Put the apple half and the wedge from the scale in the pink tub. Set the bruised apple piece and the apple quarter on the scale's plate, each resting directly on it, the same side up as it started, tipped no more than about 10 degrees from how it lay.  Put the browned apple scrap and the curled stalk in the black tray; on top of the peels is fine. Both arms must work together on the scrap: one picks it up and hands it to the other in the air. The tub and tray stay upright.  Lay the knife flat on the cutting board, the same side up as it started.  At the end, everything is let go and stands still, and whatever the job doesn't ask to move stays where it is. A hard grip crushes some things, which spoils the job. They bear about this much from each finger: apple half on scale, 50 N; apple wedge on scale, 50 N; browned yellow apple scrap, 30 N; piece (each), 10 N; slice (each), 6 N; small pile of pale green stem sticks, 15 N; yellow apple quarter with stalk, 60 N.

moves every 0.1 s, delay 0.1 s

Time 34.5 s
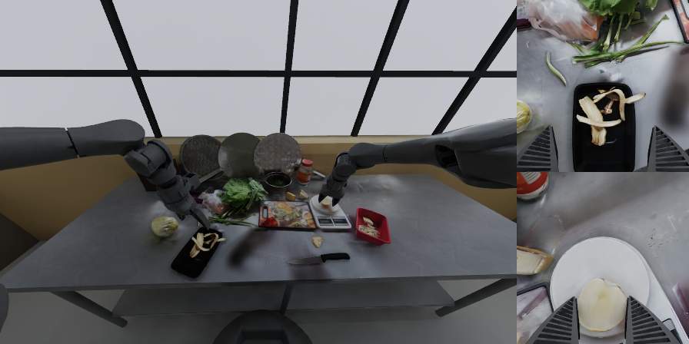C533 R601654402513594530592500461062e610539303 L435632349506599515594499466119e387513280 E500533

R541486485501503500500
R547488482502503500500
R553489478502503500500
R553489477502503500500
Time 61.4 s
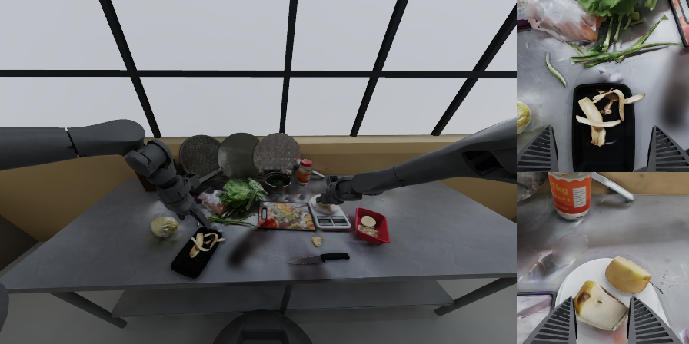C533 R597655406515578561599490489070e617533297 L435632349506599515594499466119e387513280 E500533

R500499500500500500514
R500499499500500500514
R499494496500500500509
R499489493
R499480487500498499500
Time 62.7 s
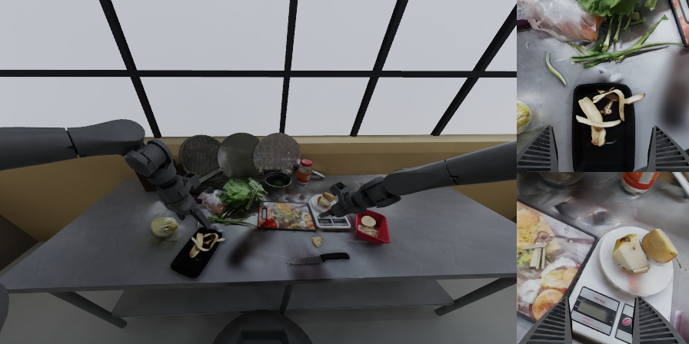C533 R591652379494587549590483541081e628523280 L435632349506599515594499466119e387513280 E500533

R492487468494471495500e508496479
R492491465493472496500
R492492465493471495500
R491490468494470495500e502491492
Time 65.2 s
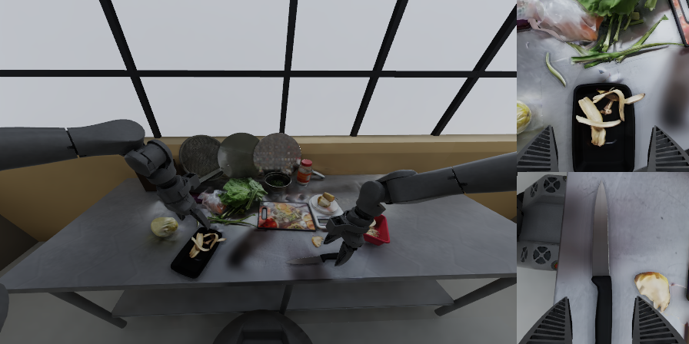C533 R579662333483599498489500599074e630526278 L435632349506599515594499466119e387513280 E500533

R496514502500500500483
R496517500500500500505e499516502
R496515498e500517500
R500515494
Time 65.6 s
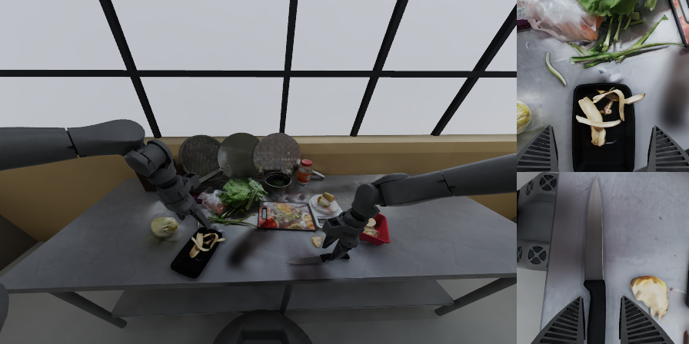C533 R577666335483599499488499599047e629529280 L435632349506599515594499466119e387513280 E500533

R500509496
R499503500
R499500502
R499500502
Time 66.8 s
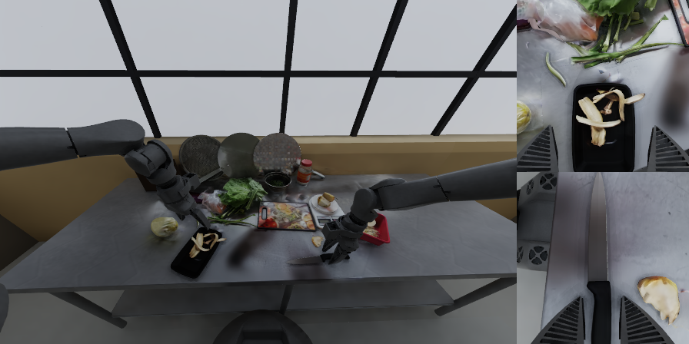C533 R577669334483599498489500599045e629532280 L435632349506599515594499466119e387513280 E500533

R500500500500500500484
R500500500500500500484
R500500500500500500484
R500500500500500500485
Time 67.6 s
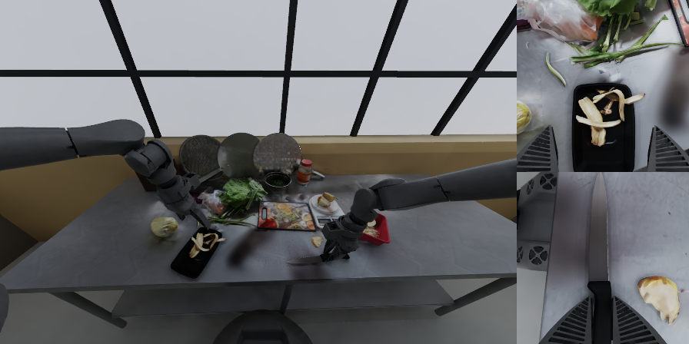C533 R577669334483599498489500599024e629532280 L435632349506599515594499466119e387513280 E500533

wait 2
R499494502
R498488503
R495477510
R493468520
R488472531502502500490
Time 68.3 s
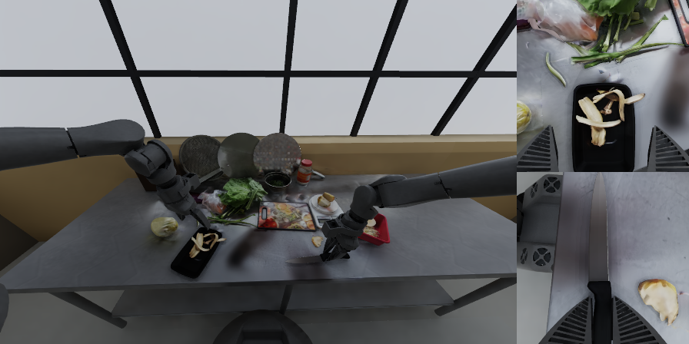C533 R576665334483598496489502599024e628530281 L435632349506599515594499466119e387513280 E500533

R485481537502503500490
R481492543501504499490
R478502541499504499490
R475505544498504499490
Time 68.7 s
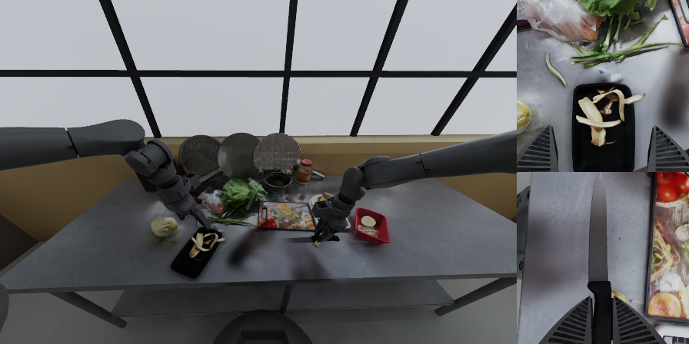C533 R568657351482598501494498600024e622529290 L435632349506599515594499466119e387513280 E500533

R474506546498505499490
R474506545499505499490
R475506541499504499490
R481506530499503499490
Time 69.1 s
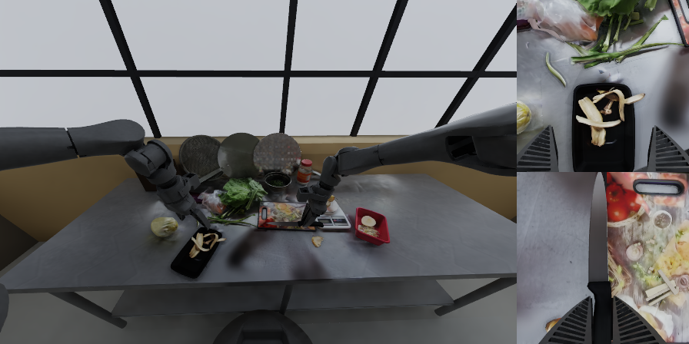C533 R557658370482598502502499600024e610533304 L435632349506599515594499466119e387513280 E500533

R486506520499502499490
R493509509
R497512503
R498509498
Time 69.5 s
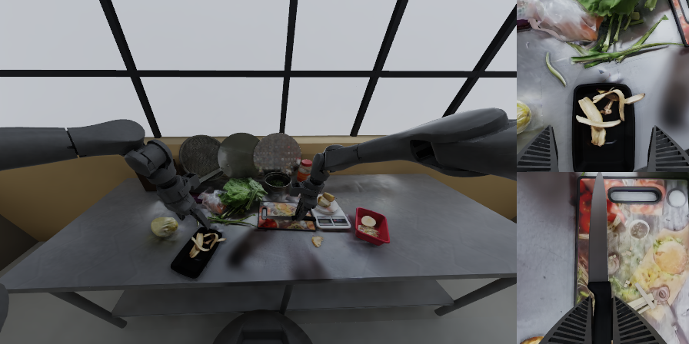C533 R552660379483599502504499600024e601537310 L435632349506599515594499466119e387513280 E500533

R498504498
hold
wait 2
R497503496500501500490
R495507492500502500490
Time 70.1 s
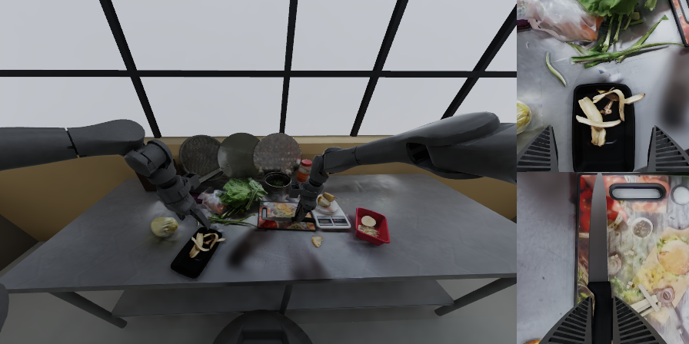C533 R552662378483599501504499600024e601539310 L435632349506599515594499466119e387513280 E500533

R496510492
R499512495
R500511498
R501510499
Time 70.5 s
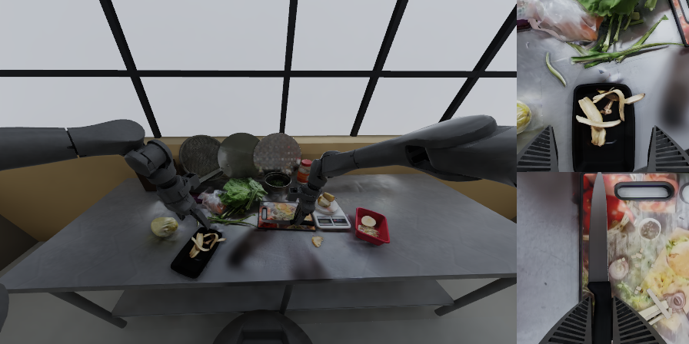C533 R550665376483599501506500600024e601540310 L435632349506599515594499466119e387513280 E500533

R500506500
R500503500
hold
hold
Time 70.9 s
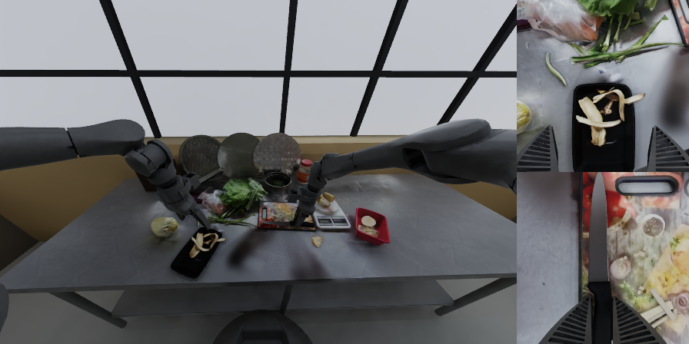C533 R551667376483599501506500600024e600541310 L435632349506599515594499466119e387513280 E500533

R500500500500501500515 L500500500500500500460
R500499500500501500515 L500500500500500500460
R501493499499500500512 L500500500500500500460
R503487500 L500500500500500500460
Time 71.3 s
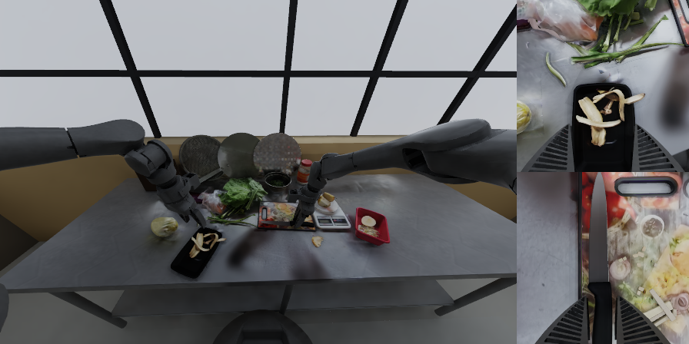C533 R550667375483599501506500600035e601541310 L435632349506599515594499466071e387512280 E500533

R507482498501497500500 L500500500500500500460e503493502
R512477499502494499500 L500500500500500500480e504491503
R514481498502490498500 L501495507
R512486498502487497500 L500499502
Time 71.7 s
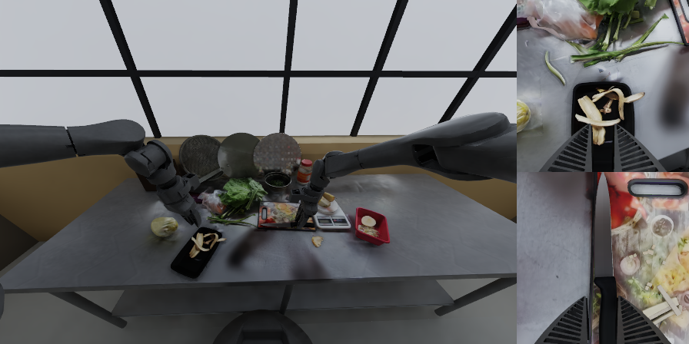C533 R553664372484599499500501600036e603538309 L435632348506599515594499466025e388511280 E500533

R516490491503481497500 L499503498
R519491487503476496500 L499502498
R523490483503472496500
R524490482503469495500 Le504492503
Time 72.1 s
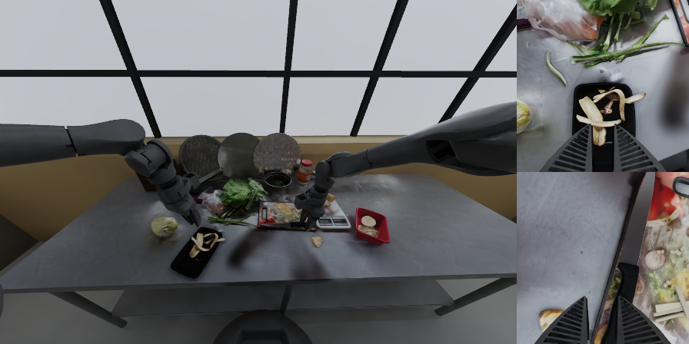C533 R560663366489599498471499596036e607533306 L435632348506599515594499466024e388510280 E500533

R524490481503469495500 Le504492503
R522490482503470496500 L501495505
R517491488503477497500
R512491494503483498500 L499503497
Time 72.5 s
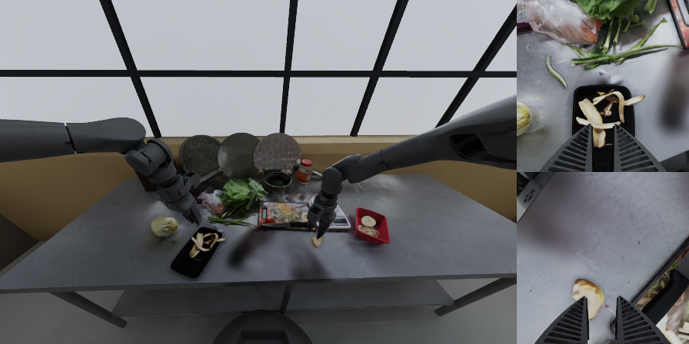C533 R569663356497600497434501575036e612527302 L435631349506599516594499466024e389509280 E500533

R509495498503488498500 L499502498
R508498499502490498500
R505504501502495499500
R503508504 Le504493502
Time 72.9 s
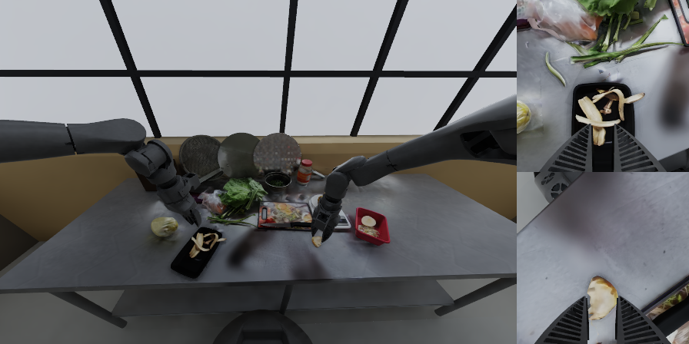C533 R572663353500600499422501563036e613525301 L435632348506599515594499466024e389508280 E500533

R503505503 Le504493502
R504504500 L500496505
R503501500
R503501500 L498503497
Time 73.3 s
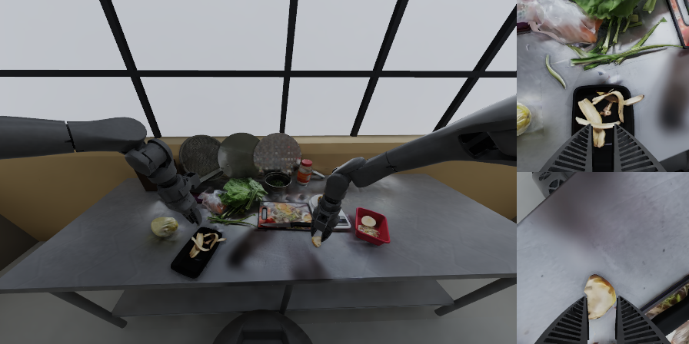C533 R572665354500600500422500562036e613526301 L435631349506599516594499466024e390507281 E500533

R503501500 L499502498
R503501500
R503501500
hold
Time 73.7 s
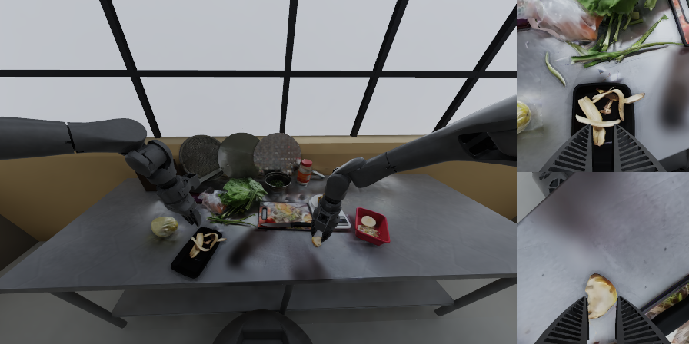C533 R573665354500600500422500563036e613526301 L435632348506599515594499466024e390507281 E500533

hold
hold
hold
R500499500500500500526
R500499500500500500526
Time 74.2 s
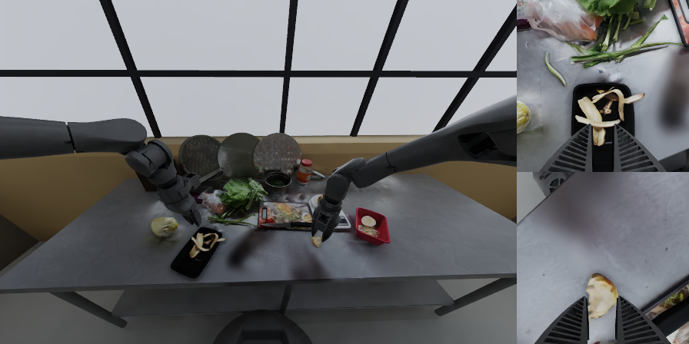C533 R573665354500600500422500563042e613526301 L435632348506599515594499466024e390506281 E500533

R500504501500501500515
R501510501
R500513500
R499512499500501500500
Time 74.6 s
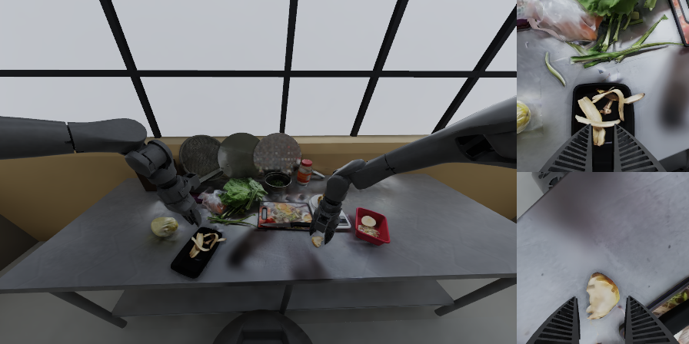C533 R574667354500600500423500563061e613527301 L435632348506599515594499466024e390506281 E500533

R498510501
R498508501
R498504501
R498501501
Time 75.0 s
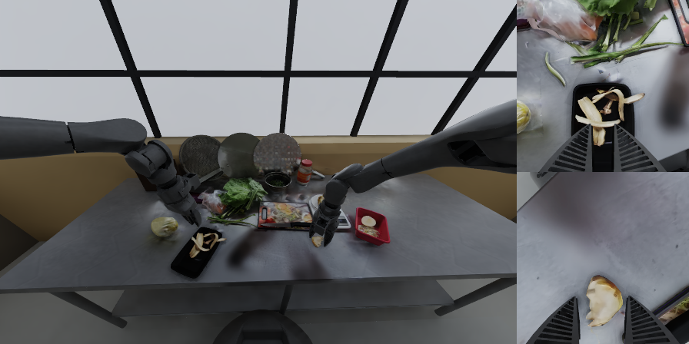C533 R574671354501600500423500564061e612529302 L435632348506599515594499466024e390506281 E500533

R498501501
R498501501
R498501501
R498501501
R498501501
R498501501
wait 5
R499500501500500501495
R499499501500500501495
R499500501500500500493
R498500500500500500493
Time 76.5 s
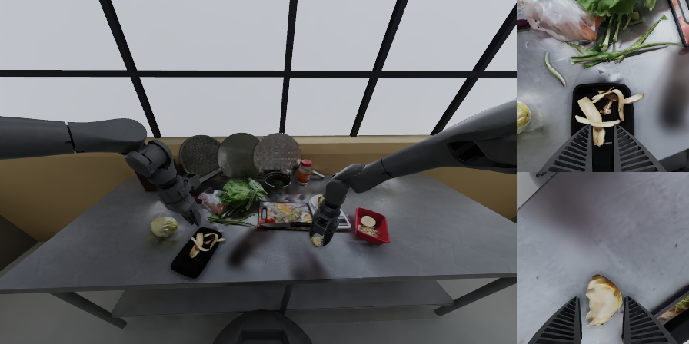C533 R573669352500600500423500564055e611528300 L434631348506599515594499465024e388505280 E500533

R498500500500500500493
R498500500499500500493
R499500500499500500493
R499500499500500500493
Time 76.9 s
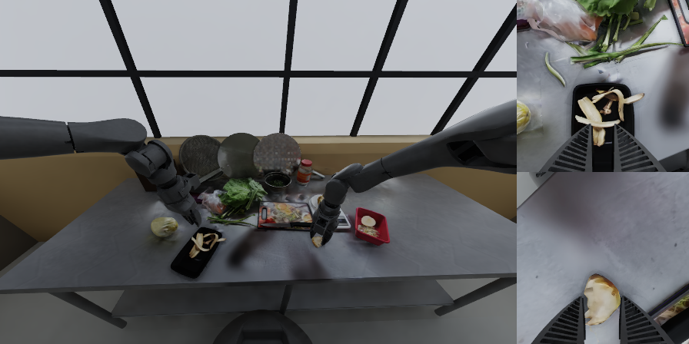C533 R573669352500600500423500564045e611528300 L434631348506599515594499465024e388505280 E500533

R499500499500500500493
R500500500500500500495
R500500500500500500495
R499500500500500501507
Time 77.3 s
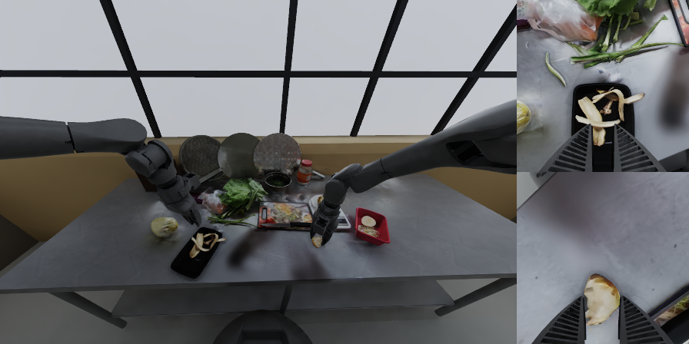C533 R572669352501600500423500564044e611528300 L434630348506599515594499465024e388505280 E500533

R497494500 L503501500499499499500
R496488500 L506501500499499498500
R489475500 L516501498497498494500
R485463505 L523502496496497491500
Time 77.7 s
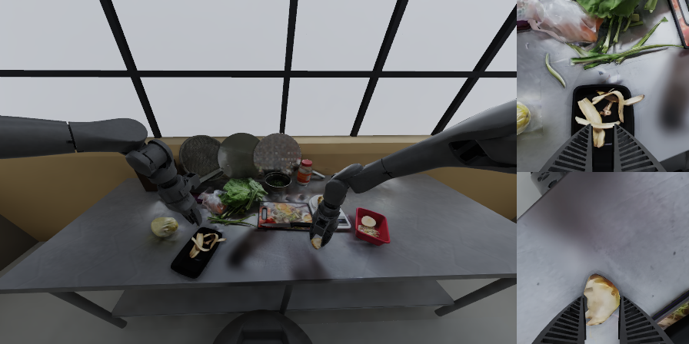C533 R571668350500600499423501564044e611527300 L435630348508599515594497466024e388505281 E500533

R474464507499507504500 L531502497495495487500
R465470507497513510500 L538502496494495484500
R458477505495517513500 L542503496493494483500
R451480503495519515500 L544503496492494482500e506505512
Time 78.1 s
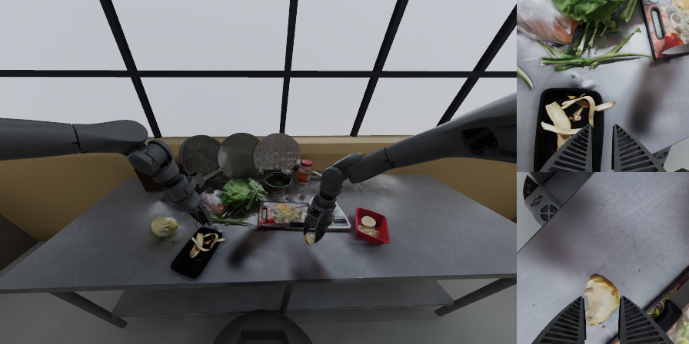C533 R558657349490599495431497573044e612524299 L448631347525596510594478473024e389507283 E500533

R446484499494520515500 L545503496493494482500
R444488493492520516500 L544502497493493482500
R442488494492520517500 L545503496492493482500
R443489494492521517500 L544503496492494482500
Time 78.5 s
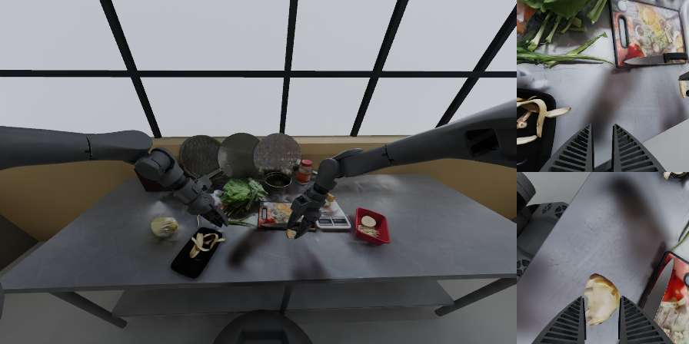C533 R535649349466594492455491589044e612527298 L466631347548587504587453484024e391510287 E500533

R443489493491521516500 L543503496493494483500
R443489493491520516500 L540504496493494483500
R448490494493518515500 L534503496494495486500
R454492493493517513500 L527503496495496489500
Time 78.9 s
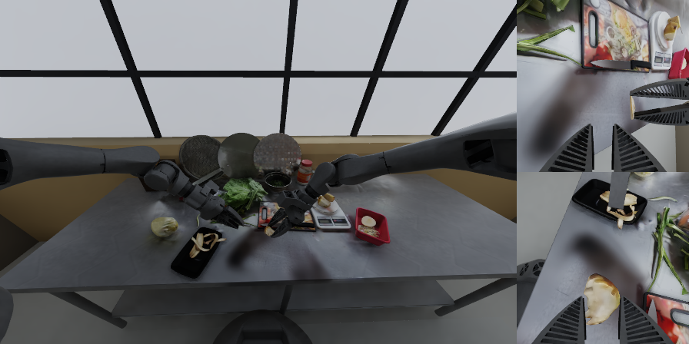C533 R511643347443582495484495599044e613532297 L482632346567574502574433495024e392516291 E500533

R469495495495512509500 L519501498496498492500
R481498496497507506500 L512501499497498495500
R492500499498503503500 L507501498498499498500
R497500500 L504500498
